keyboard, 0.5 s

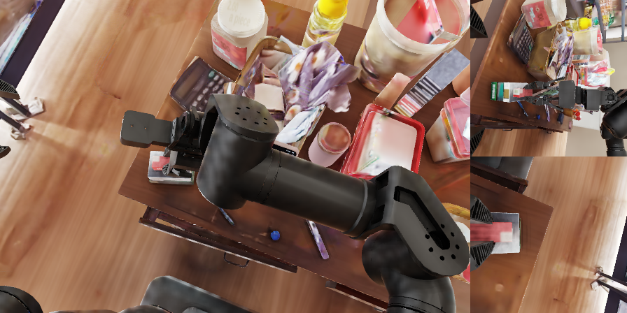R -129 757 207, -42 91 1, 4 0 100, 18. L -372 646 247, 94 34 -2, -2 0 -100, 94. Camera 851, 0 96 28, 100 0 0

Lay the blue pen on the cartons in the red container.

R> f1 z16
